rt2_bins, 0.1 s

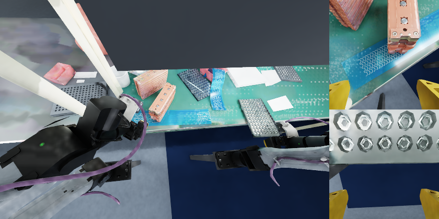R 57 -546 29, 14 -1 -99, -4 -100 0, 81. L 190 161 169, 53 -33 -78, -53 -85 0, 76. Camera 44 71 557, 42 -8 -90, -8 -100 5

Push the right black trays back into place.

0 128 128 128 128 128 128 30 128 128 128 128 128 128 44
